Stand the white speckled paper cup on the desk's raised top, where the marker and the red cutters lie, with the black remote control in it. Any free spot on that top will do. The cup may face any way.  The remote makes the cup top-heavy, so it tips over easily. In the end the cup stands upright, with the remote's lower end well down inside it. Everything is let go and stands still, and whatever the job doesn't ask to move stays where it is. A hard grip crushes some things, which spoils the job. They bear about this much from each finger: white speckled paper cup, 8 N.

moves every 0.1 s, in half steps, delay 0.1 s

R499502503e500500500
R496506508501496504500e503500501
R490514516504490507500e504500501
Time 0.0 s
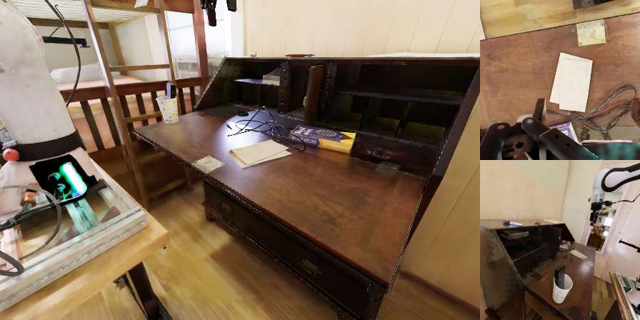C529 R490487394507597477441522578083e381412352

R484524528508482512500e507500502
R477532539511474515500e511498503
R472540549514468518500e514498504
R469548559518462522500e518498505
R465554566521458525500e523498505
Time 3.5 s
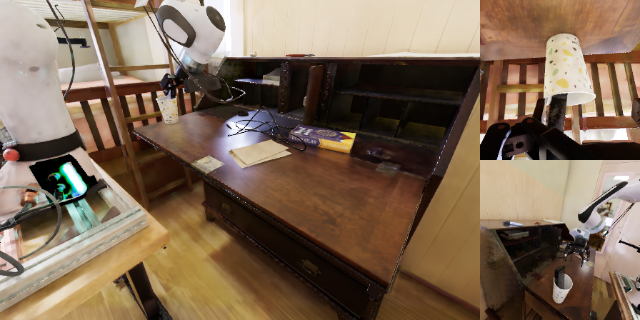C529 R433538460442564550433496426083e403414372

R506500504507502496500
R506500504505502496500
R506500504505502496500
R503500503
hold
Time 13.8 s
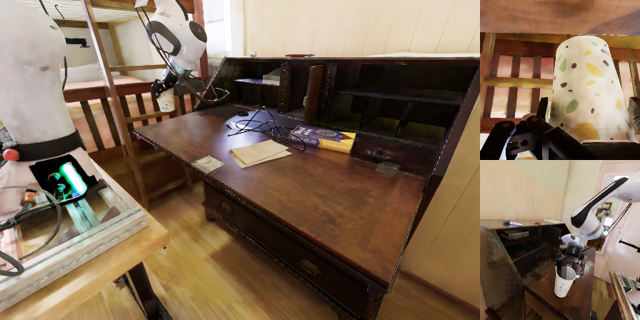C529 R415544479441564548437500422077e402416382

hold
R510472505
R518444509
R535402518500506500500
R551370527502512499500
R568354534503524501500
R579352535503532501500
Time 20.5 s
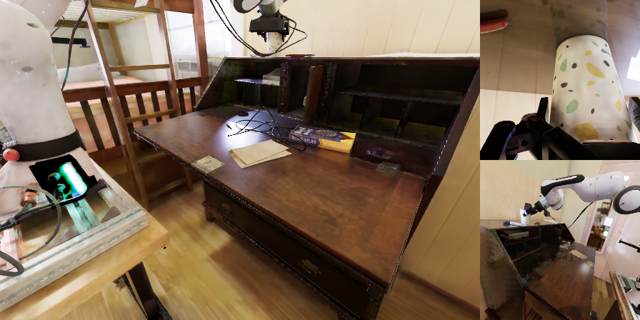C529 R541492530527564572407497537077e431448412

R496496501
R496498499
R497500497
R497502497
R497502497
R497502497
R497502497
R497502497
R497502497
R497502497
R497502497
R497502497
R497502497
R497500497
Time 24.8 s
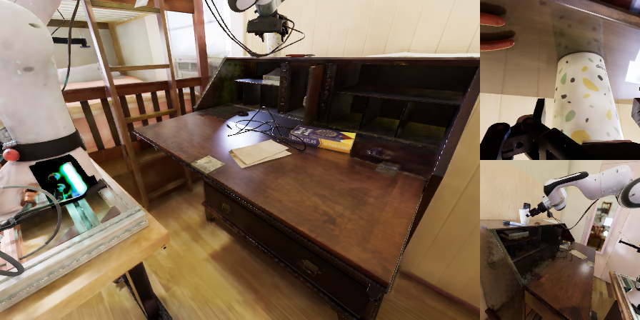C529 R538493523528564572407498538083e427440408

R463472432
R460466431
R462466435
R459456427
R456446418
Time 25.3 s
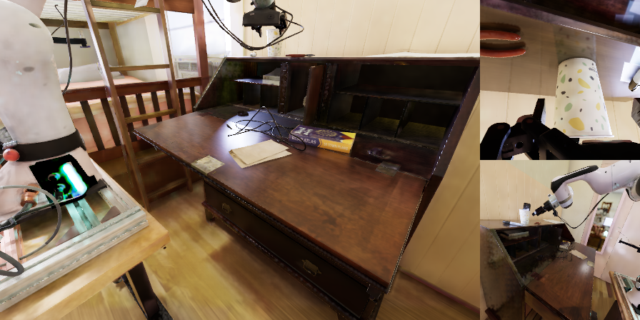C529 R534488512528564572407498538083e421431400

R466458435
R476472458
R485490480
R492502494
R500506500
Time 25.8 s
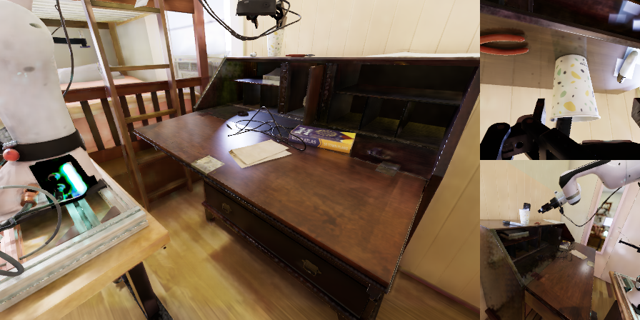C529 R529481503527563573407496538083e416424392

R504502501
R506498500
R506498500
R505498503
R505498503
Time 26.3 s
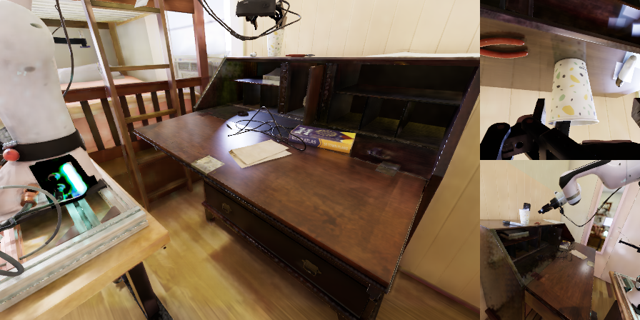C529 R529482502527564572407498537083e416424392

R504496505
R504496505
R504496505
R504498505
R503500503
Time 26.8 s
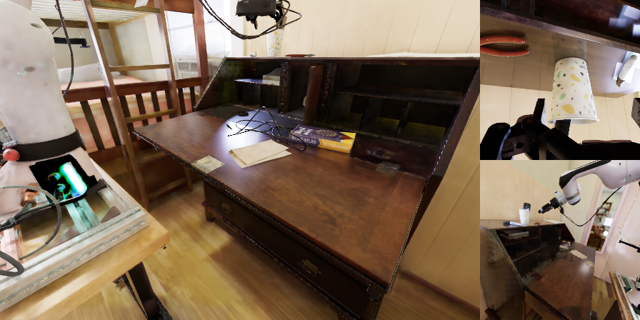C529 R529481502528564572407499537083e416424392

R503502503
R503504503
R501504502
R501504502
hold
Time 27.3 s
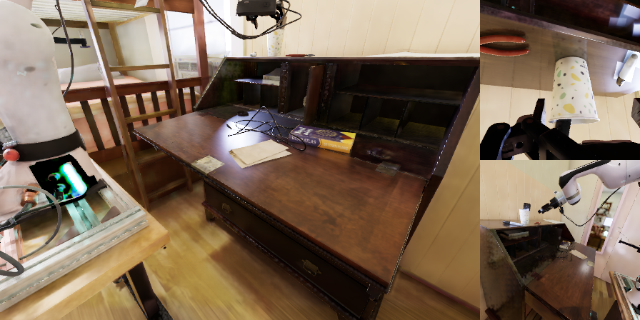C529 R529481503527564572407498537083e416424392

hold
hold
hold
hold
hold
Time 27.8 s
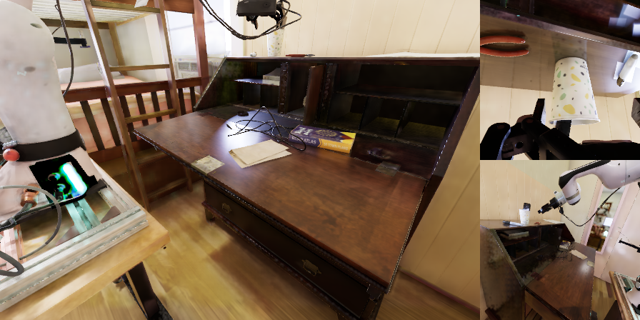C529 R529482503527564572407498537083e416424392

hold
hold
hold
hold
hold
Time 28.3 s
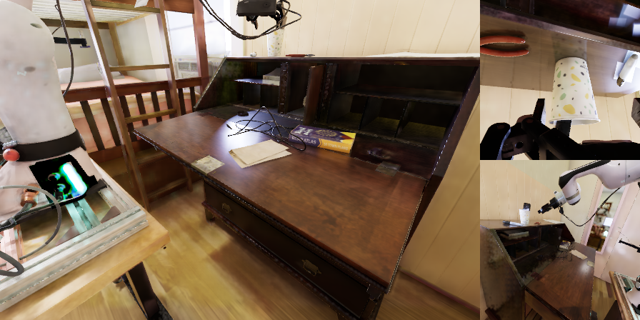C529 R529482503527564572407498537083e416424392

hold
hold
hold
hold
hold
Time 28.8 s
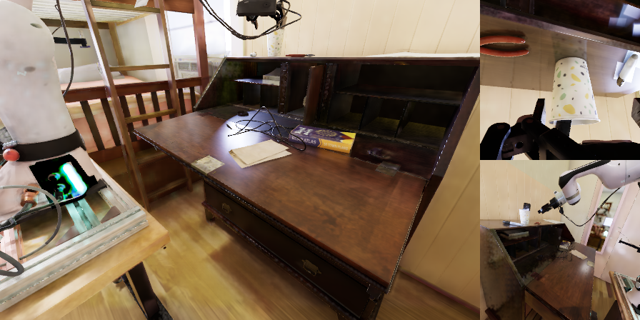C529 R529482503527564572407498537083e416424392

done
